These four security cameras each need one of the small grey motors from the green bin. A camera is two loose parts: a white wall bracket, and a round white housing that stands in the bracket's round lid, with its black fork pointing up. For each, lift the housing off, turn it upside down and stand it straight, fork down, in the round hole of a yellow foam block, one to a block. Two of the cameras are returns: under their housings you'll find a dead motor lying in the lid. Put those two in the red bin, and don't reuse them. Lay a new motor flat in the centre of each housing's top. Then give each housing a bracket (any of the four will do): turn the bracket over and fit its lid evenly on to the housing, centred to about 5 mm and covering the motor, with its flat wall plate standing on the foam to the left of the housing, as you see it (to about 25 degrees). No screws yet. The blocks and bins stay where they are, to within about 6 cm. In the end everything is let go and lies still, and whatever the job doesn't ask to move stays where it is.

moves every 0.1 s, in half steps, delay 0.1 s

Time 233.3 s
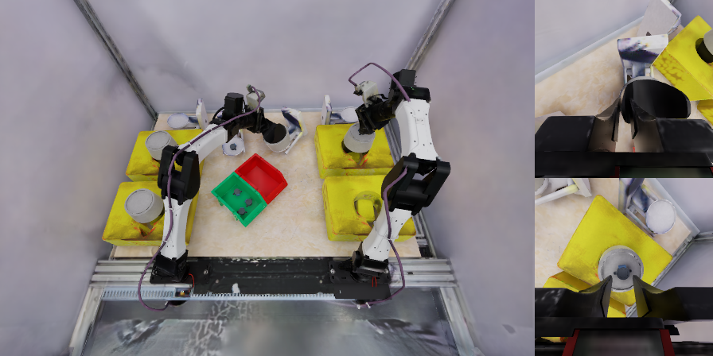C561 R583666395473581553579487560040 L493685417570543557570477432016

R460404447500520539500 L487404499507500497490
R444446430482530559500 L484392498507500495490
R432472417471534574500 L477374496506498493490
R425476416469536579500 L469370493504498494490
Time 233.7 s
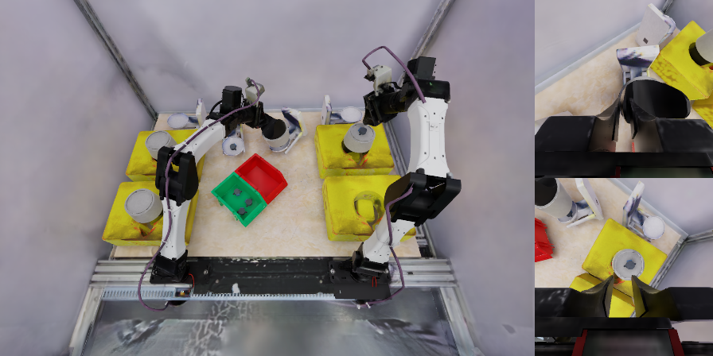C561 R578649388467573560586497551035 L492675417569542558570480431016

R421466422471534583500 L473374487495498493490
R421454426475532583500 L477382481489500494490
R425446426476530585500 L519408456477496475490
R430442427474528586500 L559444433466494458490
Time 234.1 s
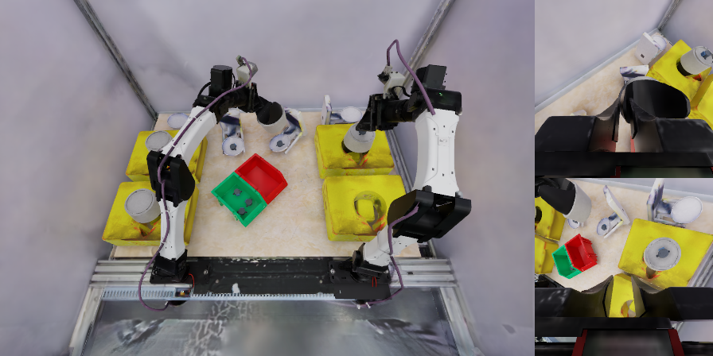C561 R567643375452565559587535534035 L488653418569538562571482432016

R434438427474524586500 L581506418450488445490
R437436428474522586500 L595524419446484435490
R440436425471516585500 L596516423452480429490
R442432424471512585500 L582494431458476422490
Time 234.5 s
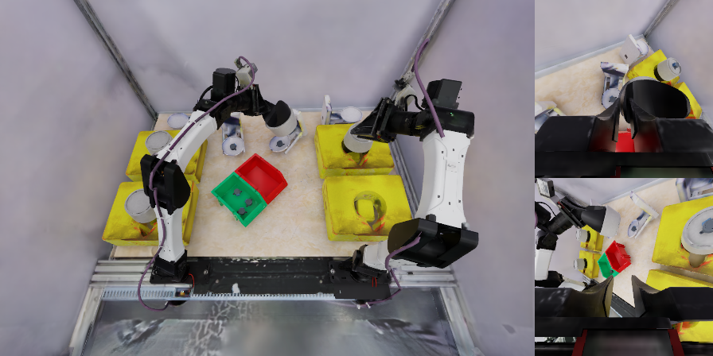C561 R558633361438549561571569516035 L496654406572538558569455444016

R446436429472508580500 L565474431463474418490
R447444433472504576500 L557460428466474415490
R447466459474500560500 L552454419467476412490
R448484484477498544500 L548454410469480411490
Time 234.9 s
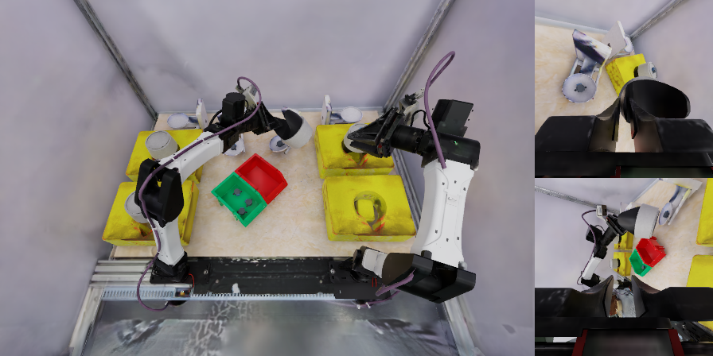C561 R550624347427531561542591504035 L505659393575530560557425466016

R459504510480498530500 L537454399468484409490
R467518524478498522500 L525454395468486409490
R483520528484500513500 L512448394469490411490
R495516526490502506500 L503440395471492412490
